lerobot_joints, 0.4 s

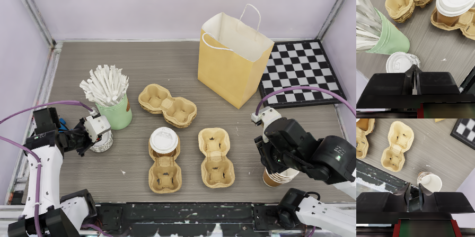R joints 48 43 57 -73 15 15, 122 -218 197, 52 21 -83, 47 -88 8, 24. L joints 18 54 35 -45 45 73, 226 279 115, 52 -57 -63, -84 -49 -24, 2. Camera -176 23 951, 49 0 -87, 0 -100 -1
{"right_j1.pos": 48.2, "right_j2.pos": 43.1, "right_j3.pos": 57.4, "right_j4.pos": -73.2, "right_j5.pos": 14.8, "right_j6.pos": 15.2, "right_grip.pos": 28, "left_j1.pos": 18.5, "left_j2.pos": 54.1, "left_j3.pos": 35.4, "left_j4.pos": -44.5, "left_j5.pos": 45.1, "left_j6.pos": 73.1, "left_grip.pos": 3}

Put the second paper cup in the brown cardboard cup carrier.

{"right_j1.pos": 45.3, "right_j2.pos": 37.9, "right_j3.pos": 54.0, "right_j4.pos": -74.4, "right_j5.pos": 16.0, "right_j6.pos": 13.5, "right_grip.pos": 28, "left_j1.pos": 18.5, "left_j2.pos": 54.1, "left_j3.pos": 35.4, "left_j4.pos": -44.5, "left_j5.pos": 45.1, "left_j6.pos": 73.1, "left_grip.pos": 1}
